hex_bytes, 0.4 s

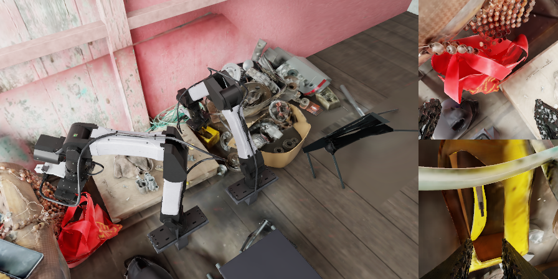R -33 1083 1057, 19 97 16, 72 -25 65, 31. L -406 811 535, -33 94 3, 11 1 99, 93. Camera 1064, 0 74 68, 100 0 0

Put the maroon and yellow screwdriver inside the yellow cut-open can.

73E86A4CC8597567A2AB9800800800800800800000
